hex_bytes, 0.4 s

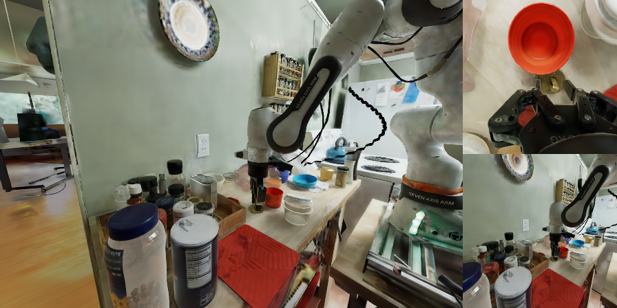R 100 309 562, 0 100 0, 10 0 -100, 50. Camera 333, 0 21 98, 100 -2 0

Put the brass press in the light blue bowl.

7F17F9809800800800E41
